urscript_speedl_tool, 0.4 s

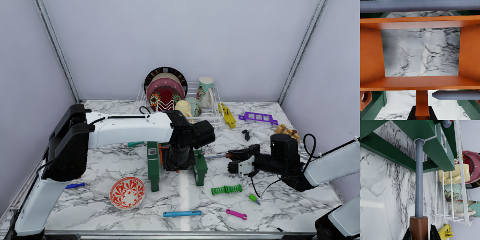R 204 566 472, -71 40 57, -7 -86 51, 18. L -1 568 421, -4 96 27, 99 0 15, 12. Camera 652, 1 64 77, 100 -2 0

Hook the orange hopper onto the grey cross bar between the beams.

speedl(in_tool([-0.013, -0.011, -0.012, 0.00, -0.05, 0.04]), a=5) # right
rq_move(255) # right
speedl(in_tool([0.000, -0.001, 0.000, 0.00, 0.00, 0.01]), a=5) # left
rq_move(255) # left
